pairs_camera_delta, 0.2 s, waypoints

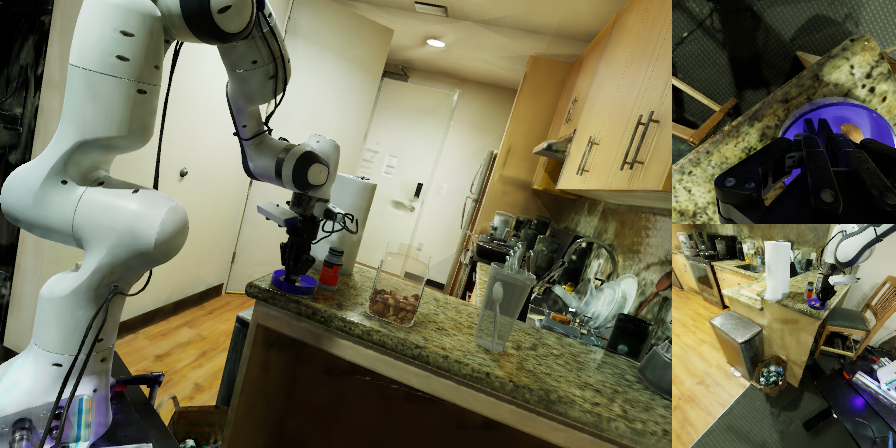R -111 139 1055, -24 96 15, -54 -26 80, 9. Camera 351, 26 -95 -16

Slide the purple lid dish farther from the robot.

position x=-6 y=+6 z=+2 rotation rx=+0.5 ry=+0.4 rz=+1.3 grip=-1
